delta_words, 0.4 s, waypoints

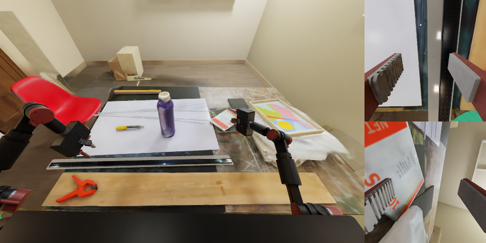R 329 565 580, -24 44 87, -11 -90 43, 69. L -481 579 331, 14 99 1, 2 1 -100, 49. Base. Head 0 47. Camera 659, 0 73 68, 100 0 0

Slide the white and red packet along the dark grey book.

R left 9 down 6 away 19 tipaway 0 open 1 L right 10 away 21 tipnear 1 tipright 2 open 1 B500500500 E500499
